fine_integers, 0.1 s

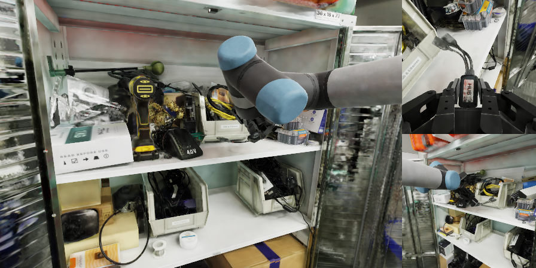R 697 85 397, 46 -57 -68, -88 -42 -23, 27. Camera 152 498 535, 90 -39 -22, -39 -92 2
69697,8515,39661,22046,-15456,11206,2731

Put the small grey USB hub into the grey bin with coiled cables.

70557,8280,41402,24301,-12100,12713,10
